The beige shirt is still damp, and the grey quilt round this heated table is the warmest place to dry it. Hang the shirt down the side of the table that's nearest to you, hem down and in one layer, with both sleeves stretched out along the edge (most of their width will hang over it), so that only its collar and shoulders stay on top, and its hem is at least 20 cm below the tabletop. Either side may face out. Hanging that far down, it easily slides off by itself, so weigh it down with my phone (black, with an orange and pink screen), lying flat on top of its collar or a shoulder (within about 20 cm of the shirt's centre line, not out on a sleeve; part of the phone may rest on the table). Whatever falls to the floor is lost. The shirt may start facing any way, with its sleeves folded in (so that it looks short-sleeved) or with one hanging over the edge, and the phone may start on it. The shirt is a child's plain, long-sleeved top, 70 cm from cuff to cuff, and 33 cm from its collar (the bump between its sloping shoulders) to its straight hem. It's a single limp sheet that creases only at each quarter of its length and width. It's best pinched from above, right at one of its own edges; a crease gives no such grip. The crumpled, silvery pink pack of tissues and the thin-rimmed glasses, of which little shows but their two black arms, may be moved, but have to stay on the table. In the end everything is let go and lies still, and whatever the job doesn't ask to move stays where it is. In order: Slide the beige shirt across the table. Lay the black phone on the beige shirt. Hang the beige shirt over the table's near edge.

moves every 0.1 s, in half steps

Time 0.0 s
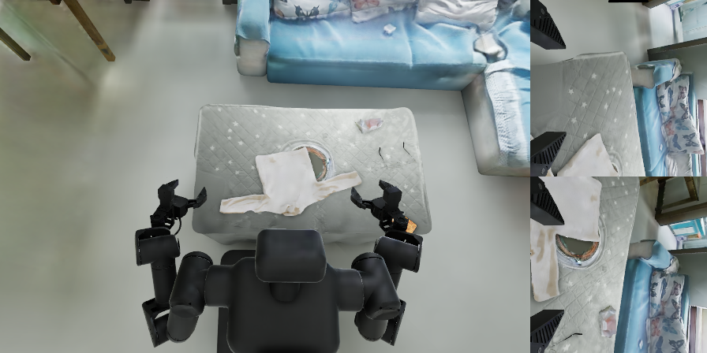C572 R598770331480559578597500525108e591758206 L428777331522560577596500472108e427758204

R521520490494494497494 L508508503490502503500
R542540481489490493494 L519514506481504508500
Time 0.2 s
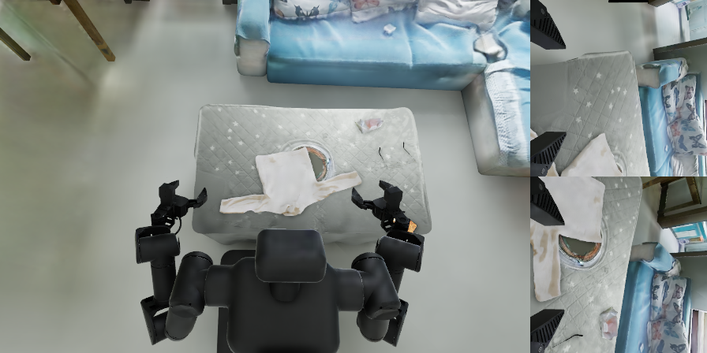C572 R600772330478561576596499528106e593756205 L429779331521565573596500472108e424758207

R558552475485488490495 L527510511481506510500
R538536482489492493500e544472481 L521504510489504505500
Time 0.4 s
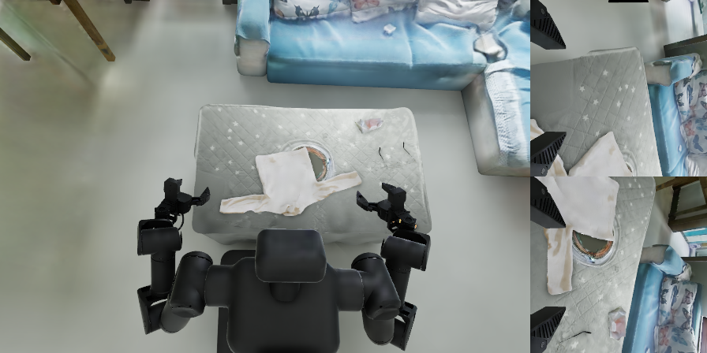C572 R605777327477565573595498532102e598754203 L431780332521570569596501471108e420758213

R540534481491492493493 L519506508487504506500
R546542477487488491494 L521512508481506508500
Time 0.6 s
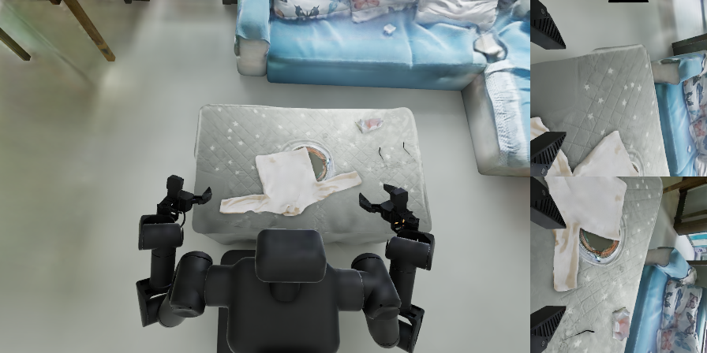C572 R609780326475567570593497536100e602751202 L433782332520575564595501470108e416758219

R557554473485490490495 L526510513481508508500
R538534484491494493500 L517506510489504505500
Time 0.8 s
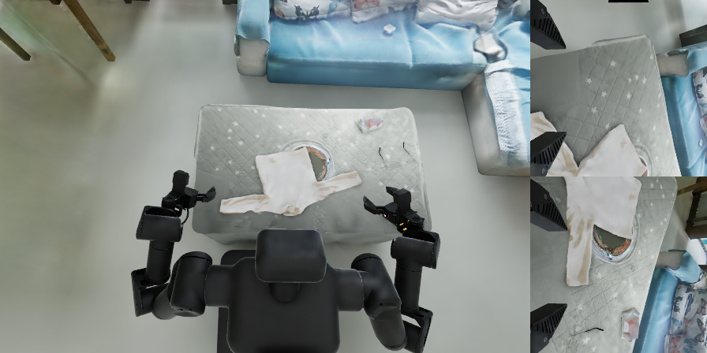C572 R614785324475571566592495539097e606748201 L437783333521578559594501465108e411756225

R538536480489492495493 L505510506483500508500e410436558
R546542479487488491494 L505510508477500511500e402418579
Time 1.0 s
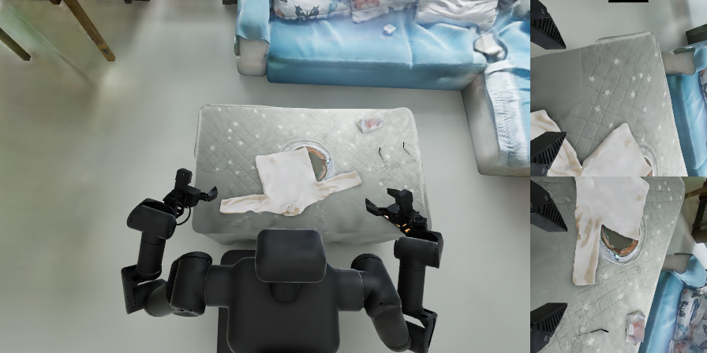C572 R617788322474574562590495543094e609746200 L438785333520581556594501465108e405752229

R559552473485488490495 L511512509473502511500e413418600
R536534482489492493500 L509508507477500511500e431428582
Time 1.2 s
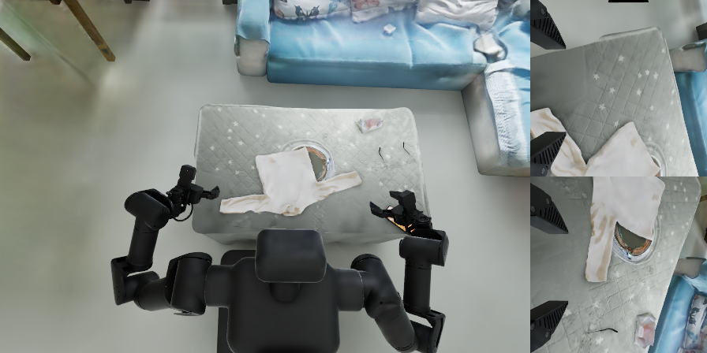C572 R622793320474577558588494547091e613743200 L440786334518585550593501464108e398746236

R538534482489492493493 L507510507475500511500e445430587
R544542479489488493494 L511516509475502511500e457428587
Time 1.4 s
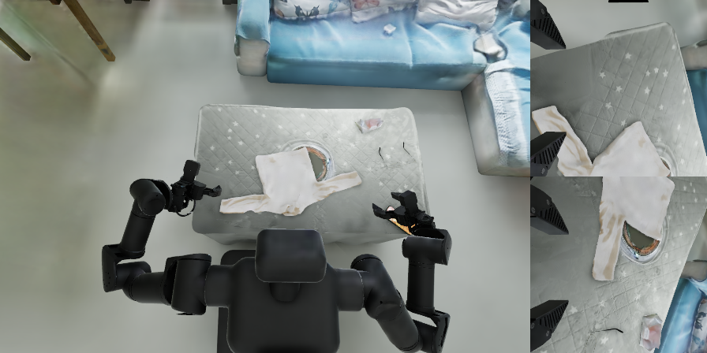C572 R626796318474580555586494550088e616741201 L441787334516589542593501463108e393739244

R555552474485488492495 L515520512477504511500
R538536480489492493500 L511514507485504508500
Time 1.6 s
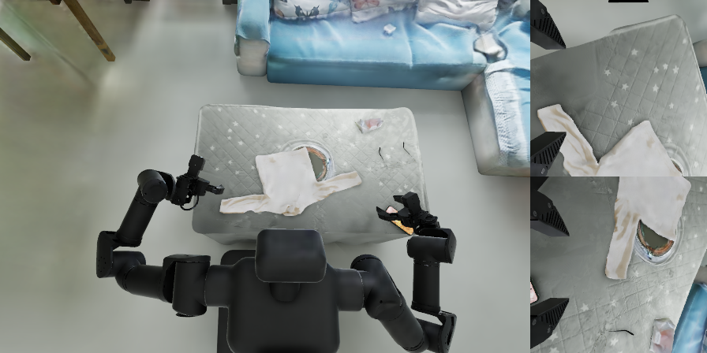C572 R631800316474583550584494554085e619739202 L443788335513593535592501462108e390733252

R536534482489492493495 L513514509485504506500e490456553
R544544477487488493495 L517516508481504506500e500458568
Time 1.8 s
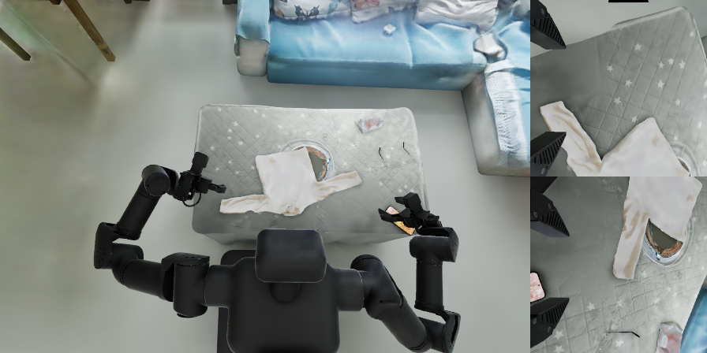C572 R634804314474585546582494557083e621737203 L445790335512595529592500461108e390730258

R553550474485488492500 L515516510479504510500
R536536482489492493500 L513510509487504508500
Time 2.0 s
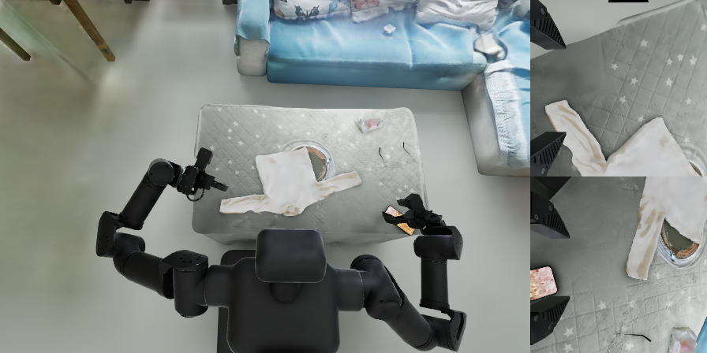C572 R639808312475588541580494560081e624735205 L446791336510597522591500459108e392728264

R534534482489492493500 L515512508489506505500
R544542477487488491500 L515514506487510508500e518478552
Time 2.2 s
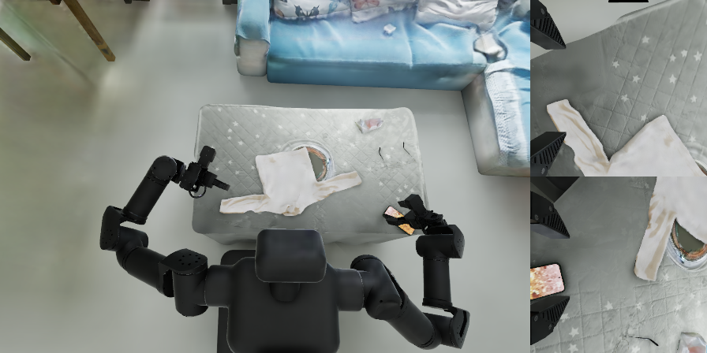C572 R643812310476590537577495563081e626734207 L448793336508598517590500457108e394727269

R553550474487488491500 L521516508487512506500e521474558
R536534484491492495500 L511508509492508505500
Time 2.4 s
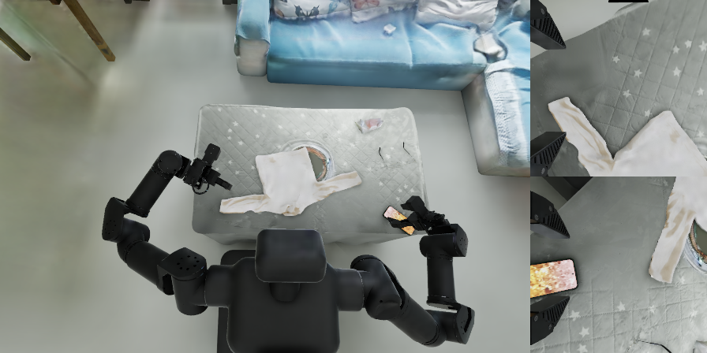C572 R648816308477592532575495566081e628732209 L449794337507599513589500454108e396725274

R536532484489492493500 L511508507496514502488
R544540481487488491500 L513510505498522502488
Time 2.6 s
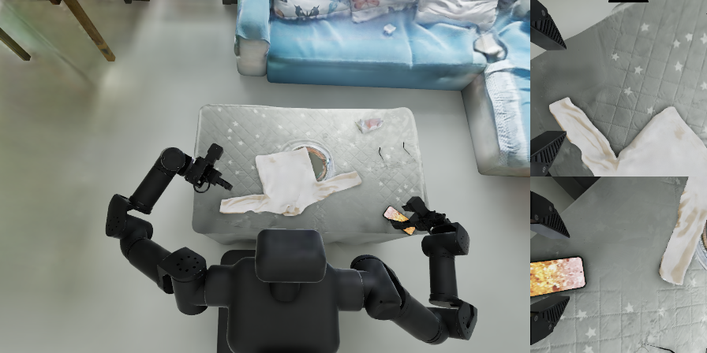C572 R651820306478593528572496569081e630731212 L450796337507599511585500448104e397725277

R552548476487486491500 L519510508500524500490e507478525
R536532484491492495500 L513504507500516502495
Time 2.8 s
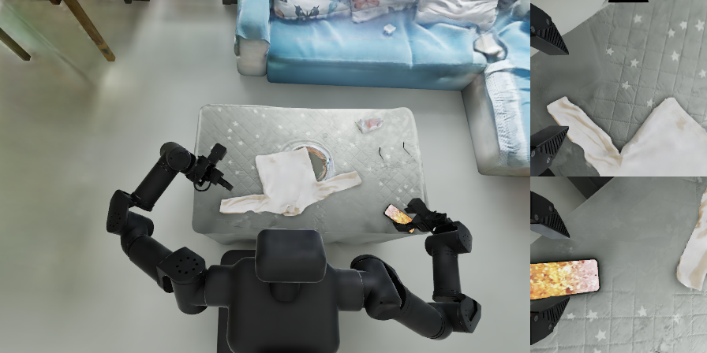C572 R656824304480595523569497572081e632730215 L452796338508599511581500442097e398723279

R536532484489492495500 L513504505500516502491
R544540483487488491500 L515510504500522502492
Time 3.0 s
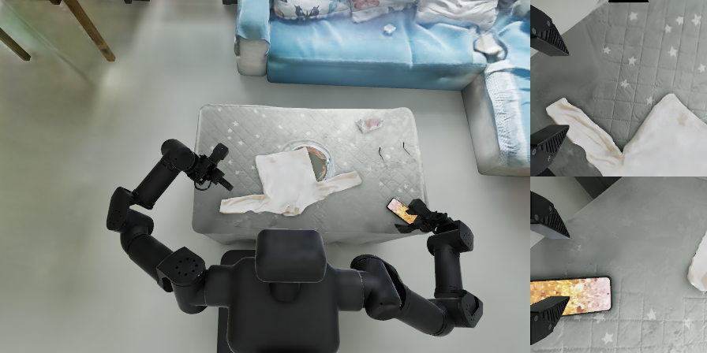C572 R660828302481596519566498575081e633729218 L453798339508599510578500437093e399722280

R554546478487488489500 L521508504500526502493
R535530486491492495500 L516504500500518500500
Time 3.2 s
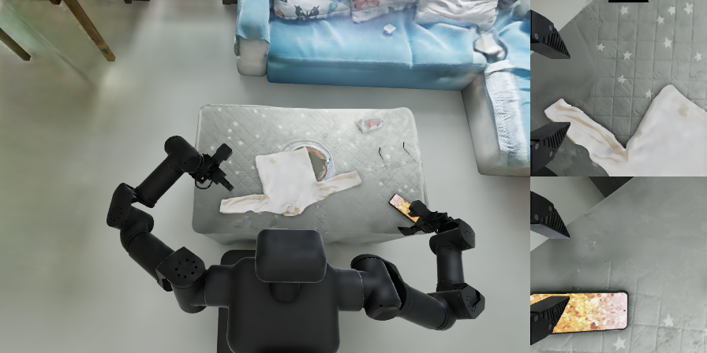C572 R665832300483598514563500577081e634729222 L455798339508599509572501431088e399720282

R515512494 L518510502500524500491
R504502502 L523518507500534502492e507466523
